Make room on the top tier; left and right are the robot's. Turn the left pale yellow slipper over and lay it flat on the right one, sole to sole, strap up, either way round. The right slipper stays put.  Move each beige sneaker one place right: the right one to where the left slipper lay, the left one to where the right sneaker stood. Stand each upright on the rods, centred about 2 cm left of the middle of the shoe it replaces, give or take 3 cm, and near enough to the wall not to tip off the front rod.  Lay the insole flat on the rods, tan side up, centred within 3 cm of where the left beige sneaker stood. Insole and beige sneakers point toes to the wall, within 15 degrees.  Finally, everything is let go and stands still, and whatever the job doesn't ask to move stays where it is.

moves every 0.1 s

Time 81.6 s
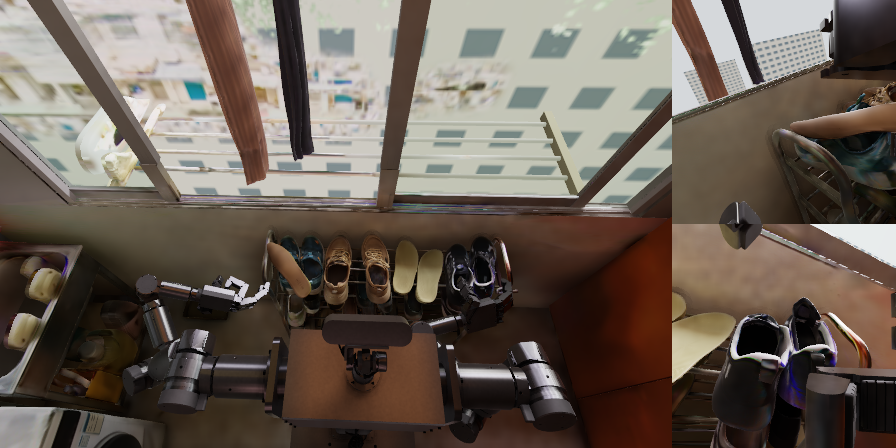C557 R623794375501534594406469512124e601792283 L411792382502538592600498499129e372778306

R498498503500498497500e501500500
R492493510498494488500e504501499
R482487519497488478500e508501498
R469486525496482469500e512502497
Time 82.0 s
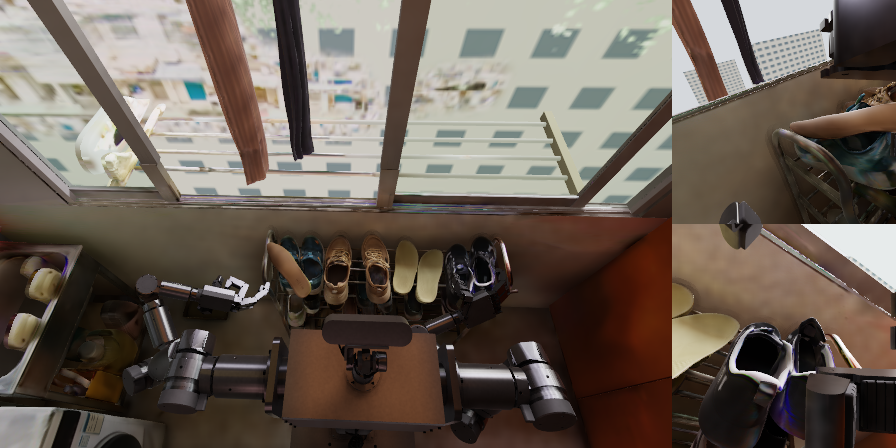C557 R619790380497536593401485503124e603793283 L411792382502538592600498499129e372778306

R455492526493478461500e515502496
R440505524491475455500e516501495
R429521517489473452500e517501496
R426538507488474452500e517501496
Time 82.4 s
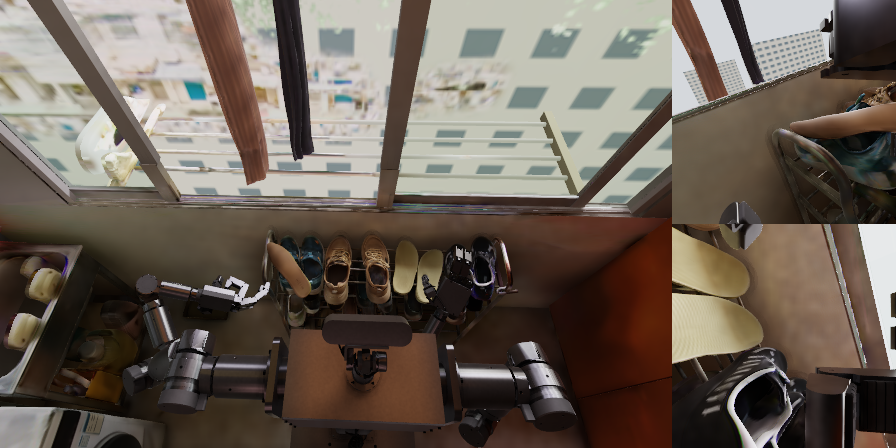C557 R590794391493556582423550460124e610793280 L411792382502538592600498499129e372778306

R430555497488475454500e515500497
R441563487489477457500e515500497
R457562482491480463500e513500497
R473552482494485472500e509500498
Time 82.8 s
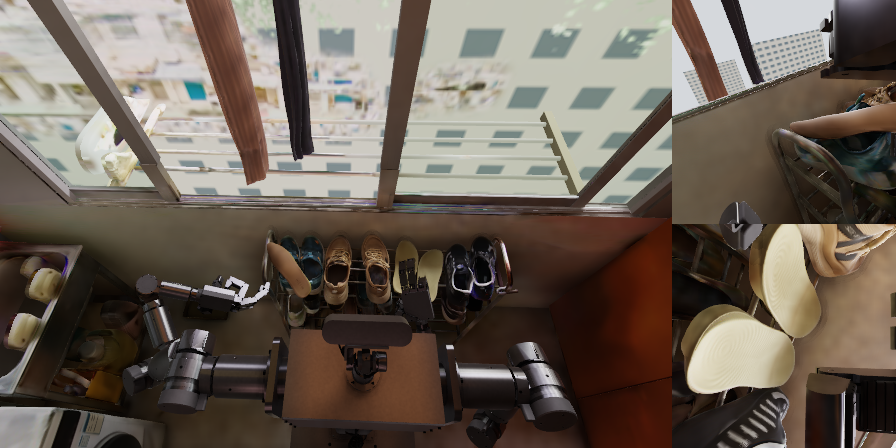C557 R566819386506570571478570432124e615793278 L411792382502538592600498499129e372778306

R486533488496492483500e505500500
R496512496499498494500e502500501
R500503500
hold
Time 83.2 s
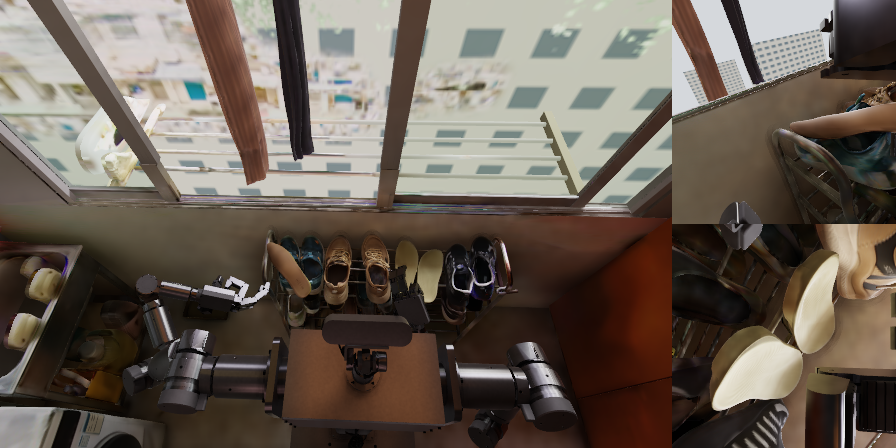C557 R564825383509571570489570430124e616793278 L411792382502538592600498499129e372778306

hold
hold
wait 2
R501504505500500499460
R500508509500500499460
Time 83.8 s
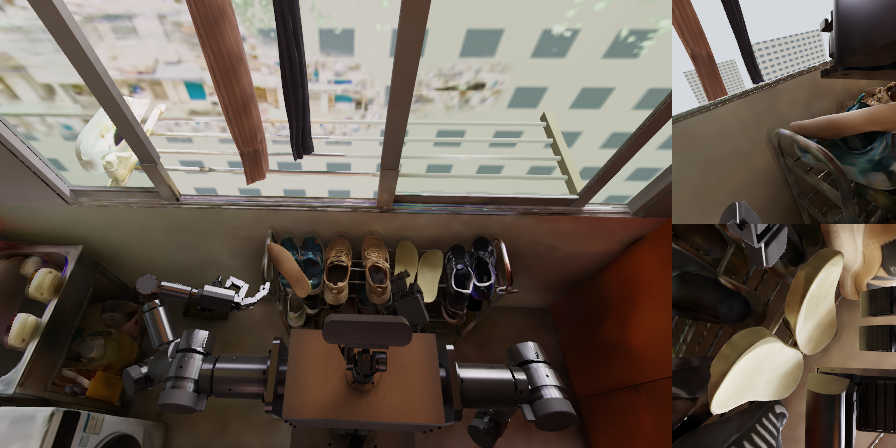C557 R564827385511571570490571430077e616793280 L411792382502538592600498499129e372778306

R500508511
R499508511500500500496
R500506508
R501503509500500500491
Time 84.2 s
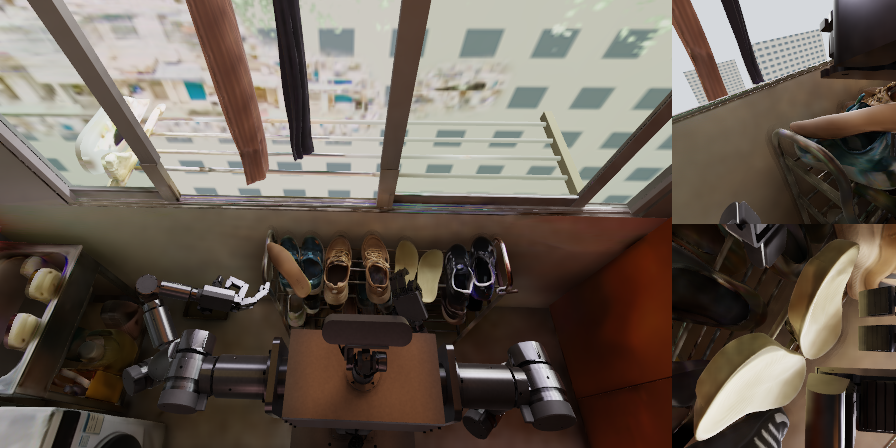C557 R564830389511571570490570430070e614793286 L411792382502538592600498499129e372778306

R501504512500500500493
R501504513
R501504513
R501502509
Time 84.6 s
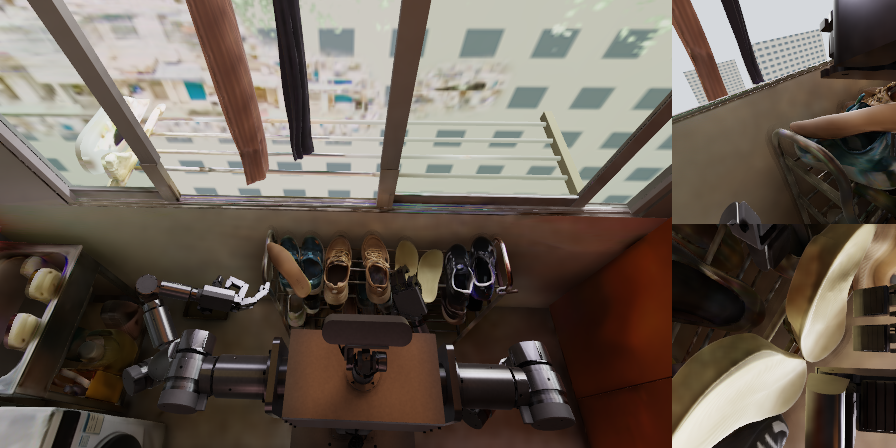C557 R565832394511571570490570430066e613793291 L411792382502538592600498499129e372778306

R501500504500500500460
R501500501500500500460
R500500500500500500492
R500501500500500500492
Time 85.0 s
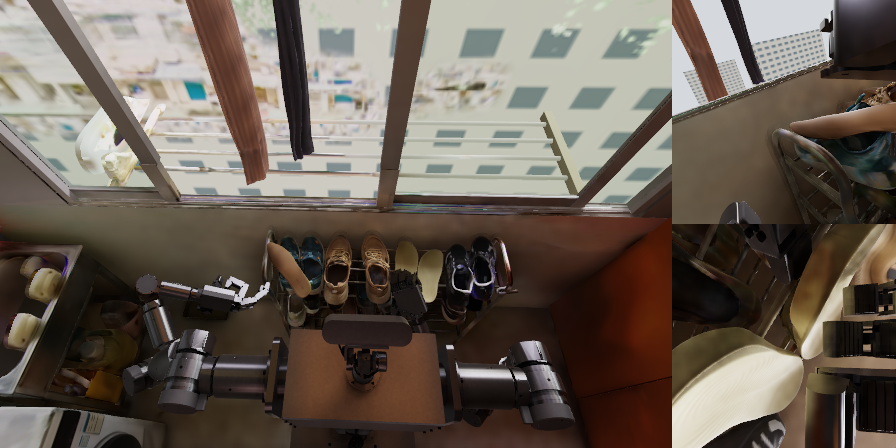C557 R565831395511570570490571430025e612793293 L411792382502538592600498499129e372778306

hold
hold
hold
R500485501506500499500
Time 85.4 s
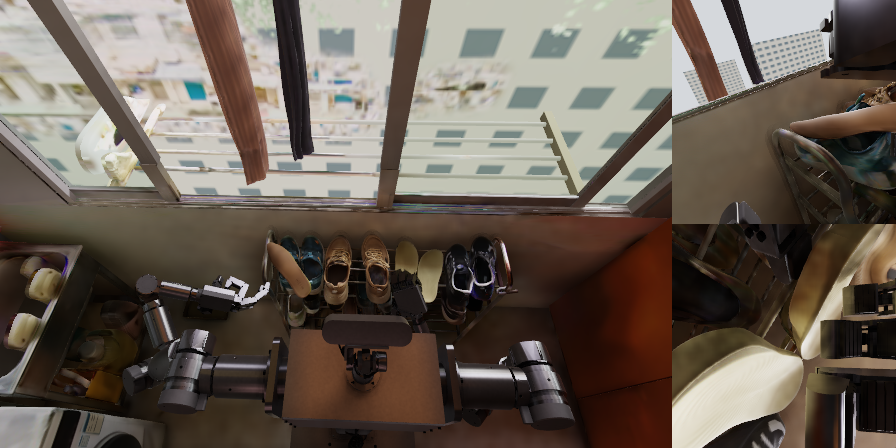C557 R565830395511570571490572431024e613793293 L411792382502538592600498499129e372778306

R500470503512500498500
R505465500514500498500
R508464496515500499500
R513465492515500499500
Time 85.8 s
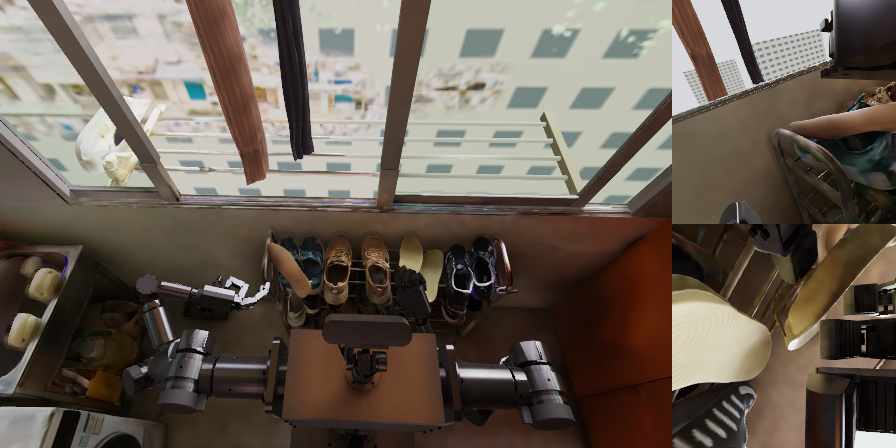C557 R568816394513554583492584447020e615793293 L411792382502538592600498499129e372778306

R517465489514499498500
R510480493508500498500
R502496498
hold
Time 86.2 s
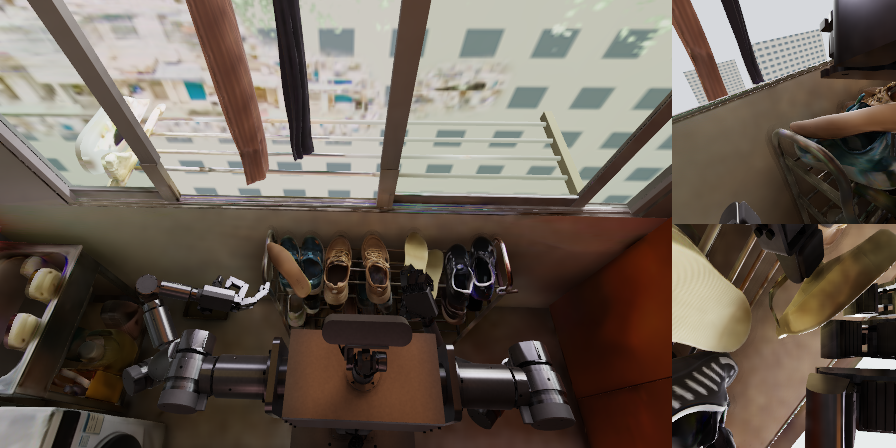C557 R571809392514545588494589456018e620793292 L411792382502538592600498499129e372778306

hold
hold
hold
R502498499500499492500
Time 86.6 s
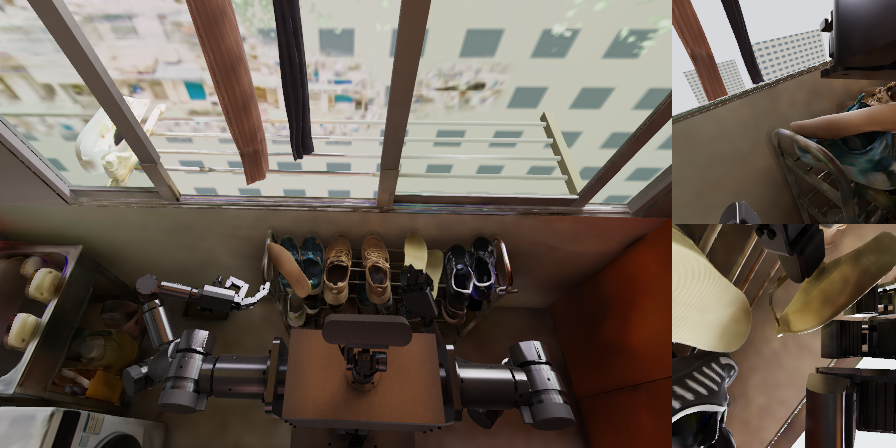C557 R571809392514545588496589455018e621793291 L411792382502538592600498499129e372778306

R504497498500498484500
R505497496500498481500
R505497496500498481500
R505498497500498481500
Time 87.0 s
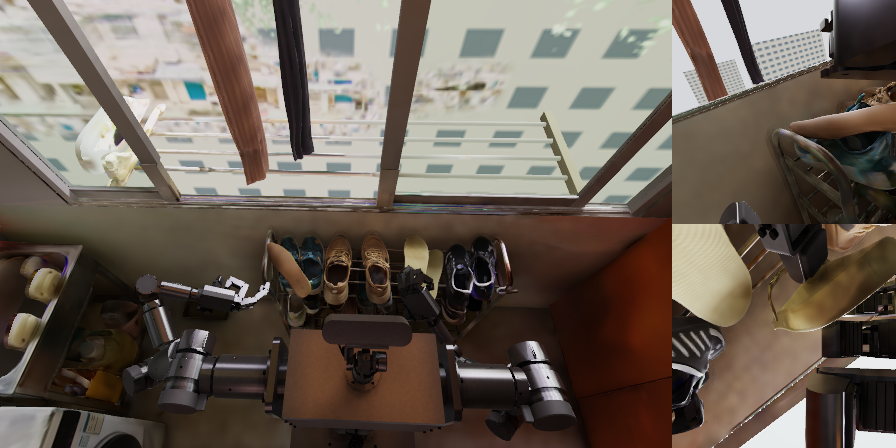C557 R573807390524540589522587455018e632791284 L411792382502538592600498499129e372778306

R505497497500498481500
R504498497500498481500
R504498497500499481500
R505498497500499480500
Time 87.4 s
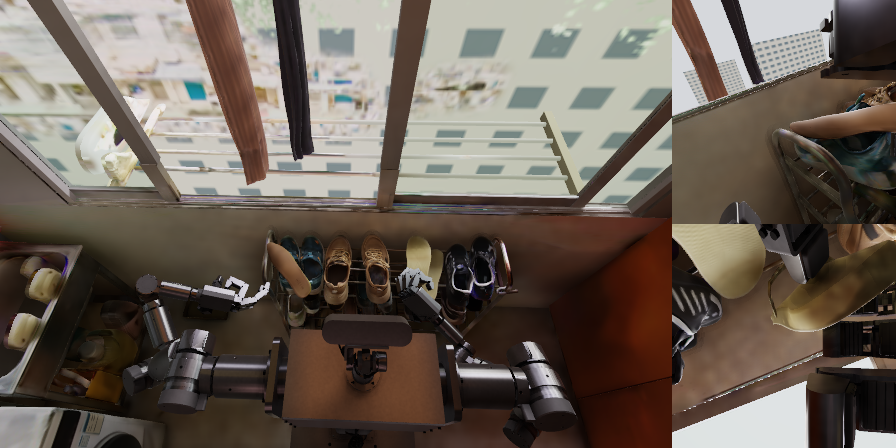C557 R575806389532533589547576455017e642788280 L411792382502538592600498499129e372778306

R505497496500498481500
R504498496499498481500
R504498497499499481500
R504497497500499481500
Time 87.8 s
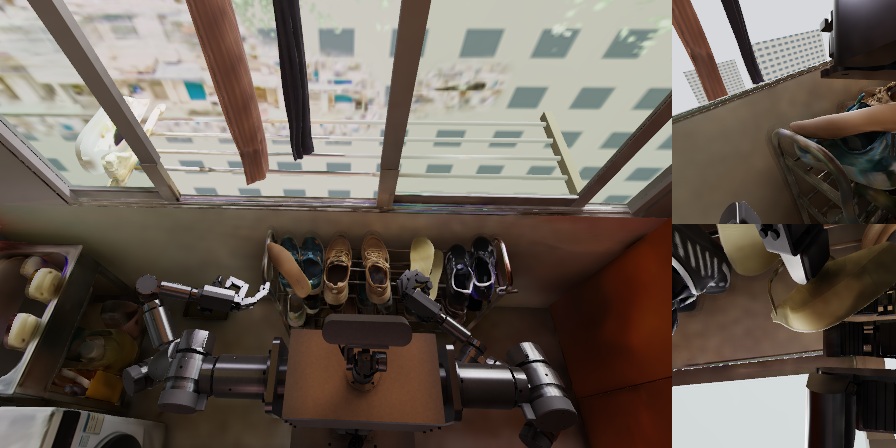C557 R577805388539524589567559455017e650784277 L411792382502538592600498499129e372778306

R503498497499499480500
R503497497499499480500
R504498497499499481500
R503498497499499481500
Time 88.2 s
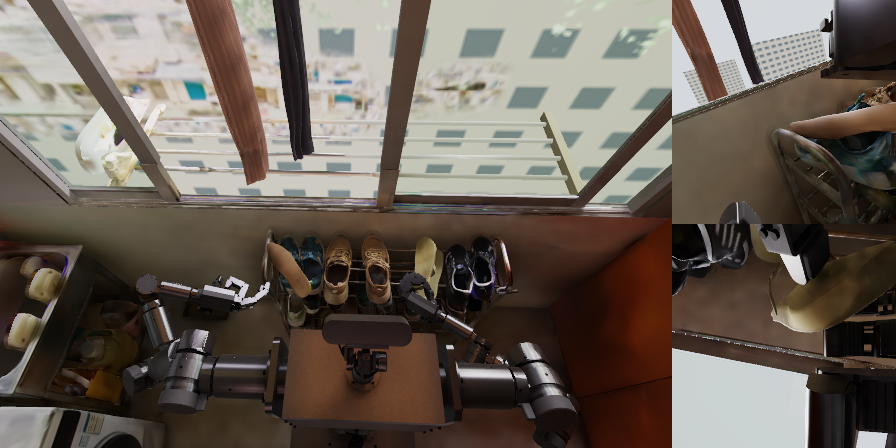C557 R578804386543515589582535455017e656781279 L411792382502538592600498499129e372778306

R502498497499499481500
R502498497499500481500
R502498498498500481500
R503498498498500481500
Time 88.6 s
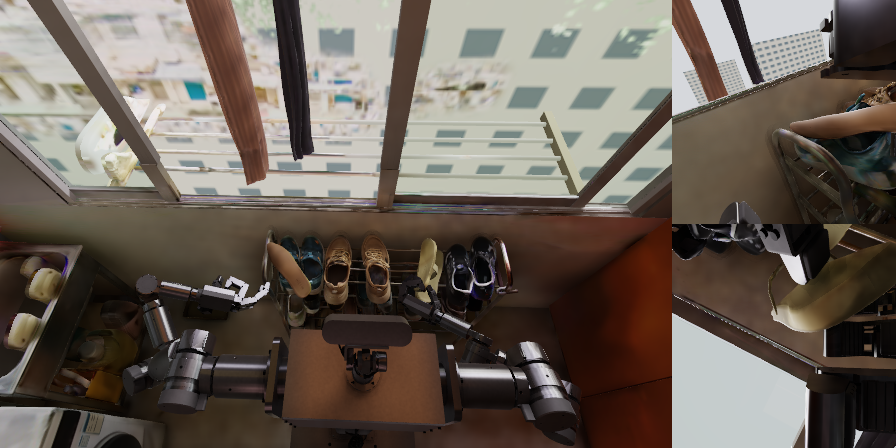C557 R578803384545507589588512455017e659779285 L411792382502538592600498499129e372778306

R502499497498500481500
R501500497498500481500
R502498498499500481500
R502498499498500481500e472516511
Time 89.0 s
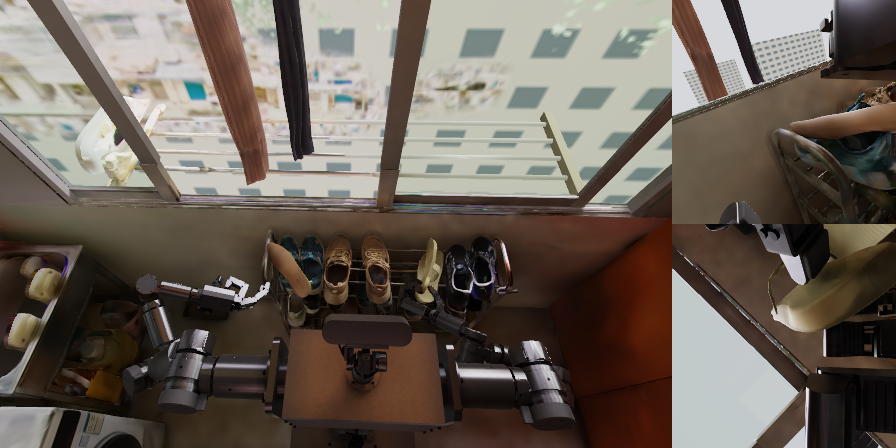C557 R580803383544495590588480456017e655781295 L411792382502538592600498499129e372778306

R501498499498500481500e460523502
R500500497497501482500
R500500497497500482500
R500500498497500482500e444518492
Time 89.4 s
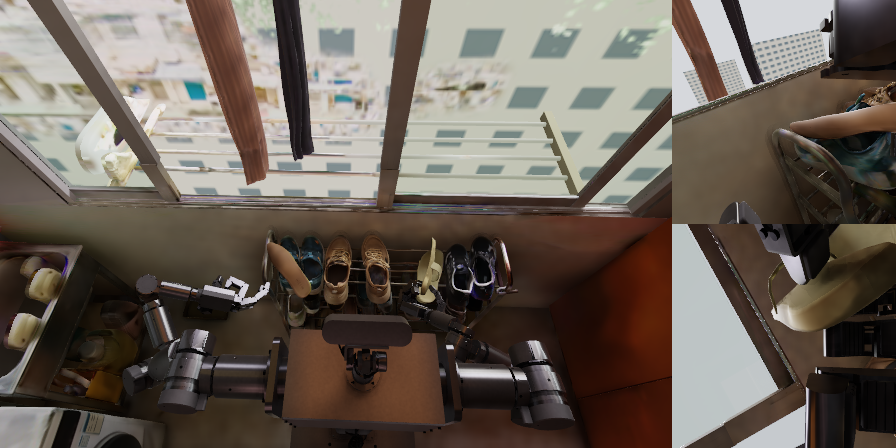C557 R580802382540486590579455458017e636789296 L411792382502538592600498499129e372778306

R500501498497500482500e442515491
R500501497496501483500
R499501498497501483500
R500501499497500482500e459501498
